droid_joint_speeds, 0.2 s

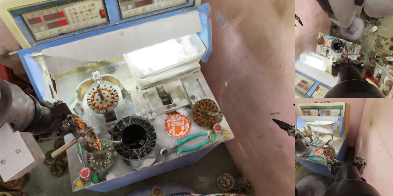R joints -135 50 110 122 54 -31 -49, 295 -446 167, 74 30 -61, 37 -93 0, 101. L joints 55 37 -67 -118 -50 -19 87, 289 198 363, 16 -13 -98, -42 89 -19, 13. Camera 118 54 832, 42 -8 -90, -18 -98 0

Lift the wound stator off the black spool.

[0.00, 0.00, 0.00, 0.00, 0.00, 0.00, 0.00, 0.00, -0.86, 0.44, 1.03, 0.20, -0.33, -0.29, -0.01, 1.00]
